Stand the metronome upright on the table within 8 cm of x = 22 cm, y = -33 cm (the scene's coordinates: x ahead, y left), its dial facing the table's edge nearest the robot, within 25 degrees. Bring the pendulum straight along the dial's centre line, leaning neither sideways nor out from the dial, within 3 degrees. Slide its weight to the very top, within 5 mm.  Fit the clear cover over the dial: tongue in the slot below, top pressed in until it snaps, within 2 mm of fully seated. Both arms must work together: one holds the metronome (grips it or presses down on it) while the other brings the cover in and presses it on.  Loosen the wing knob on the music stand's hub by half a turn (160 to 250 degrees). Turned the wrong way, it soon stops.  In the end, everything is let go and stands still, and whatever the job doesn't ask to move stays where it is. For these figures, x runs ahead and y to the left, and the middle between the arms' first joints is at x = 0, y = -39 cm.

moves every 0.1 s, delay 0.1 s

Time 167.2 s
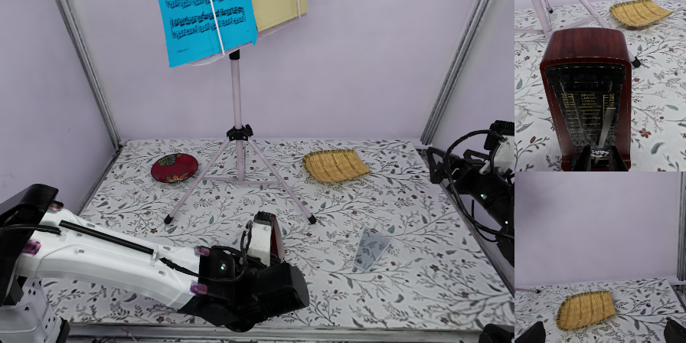C540 R599595376484498599597520516091 L501630338521552583597499477015

L498460510494500500500
L498469508496500500500
L497478504
L497486501
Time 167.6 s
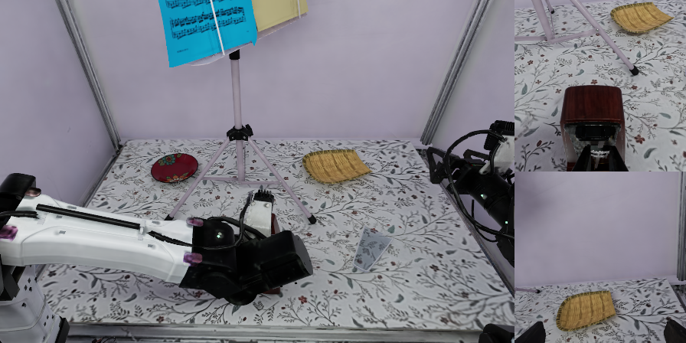C540 R599595376484498599597520516091 L501623341520556581598497478015

L498490501
L500489501
L500489501
L501490501
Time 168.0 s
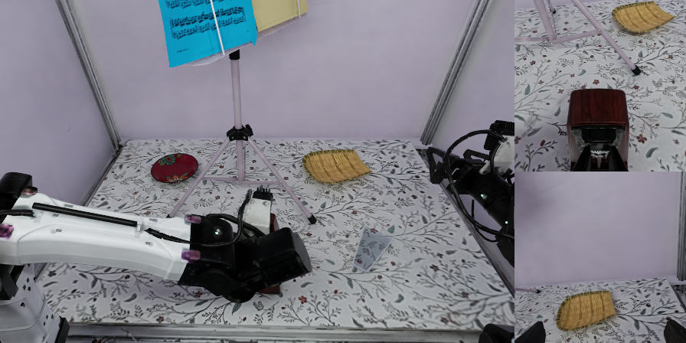C540 R599595376484498599597520516091 L500622341519556580598499478015

L501491500
L502494500
L502497499
L502499499
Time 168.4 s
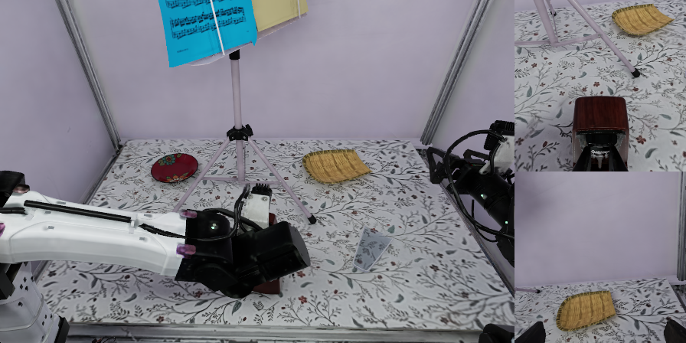C540 R599595376484498599597520516091 L500620341520556580597498478015

L502500499
L502500499
L502500499
L502500499
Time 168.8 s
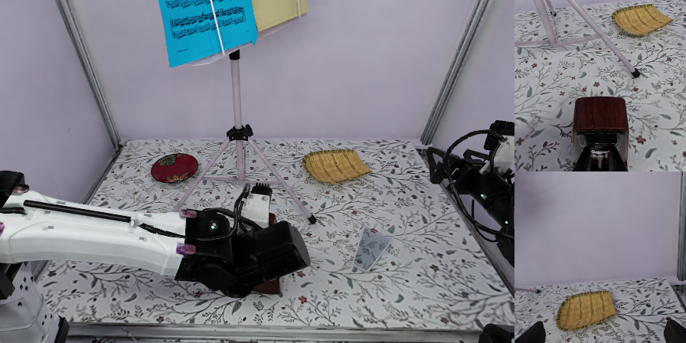C540 R599595376484498599597520516091 L500620341520556580597498478015

L502500499
L502500500
L502500500
L502500500
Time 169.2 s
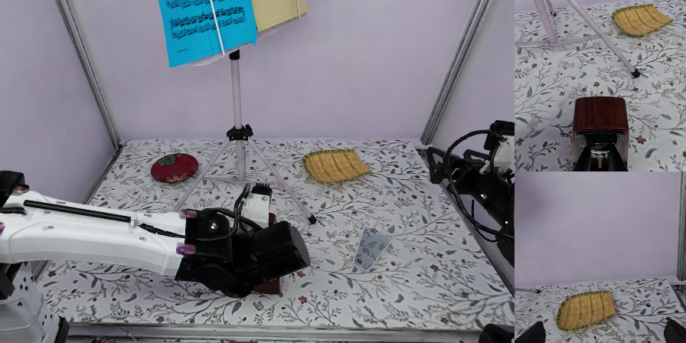C540 R599595376484498599597520516091 L500620341520556580597498478015

hold
hold
hold
hold
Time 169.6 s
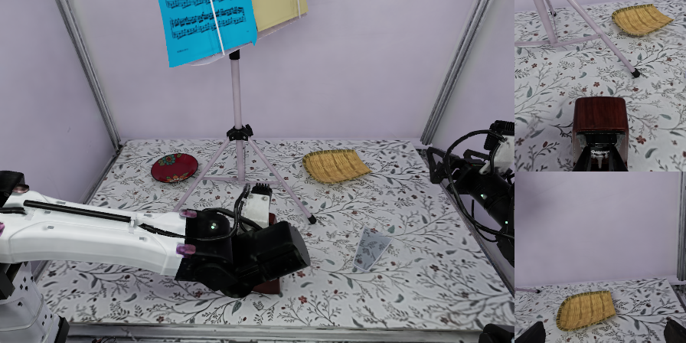C540 R599595376484498599597520516091 L500620341520556580597498478015

hold
hold
hold
hold
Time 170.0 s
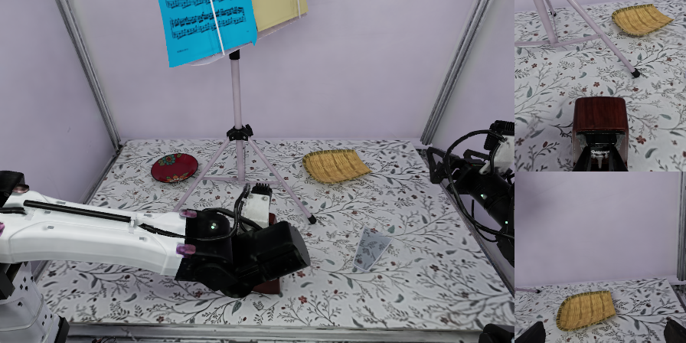C540 R599595376484498599597520516091 L500620341520556580597498478015

hold
hold
hold
hold
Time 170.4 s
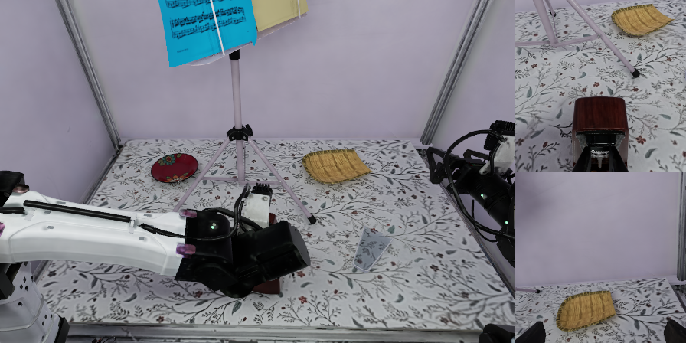C540 R599595376484498599597520516091 L500620341520556580597498477015

hold
hold
hold
hold
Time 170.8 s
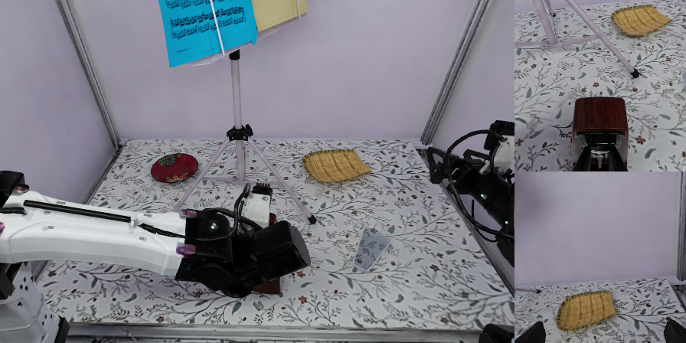C540 R599595376484498599597520516091 L500620341520556580597498477015

hold
hold
hold
hold
